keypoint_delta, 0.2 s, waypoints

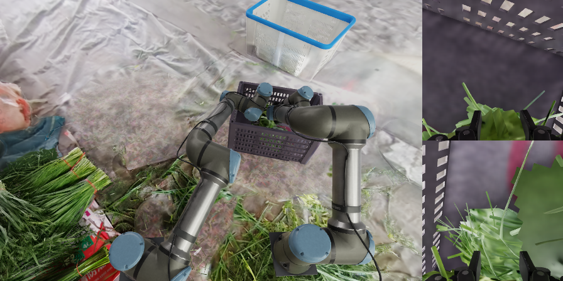R 355 1141 929, -39 91 17, 6 20 -98, 45. L 244 1124 913, -6 98 20, -7 -20 98, 44. Camera 1237, -1 83 56, 100 1 0

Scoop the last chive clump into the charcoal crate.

R500510499500501493500499502 L503507501500500496500499505
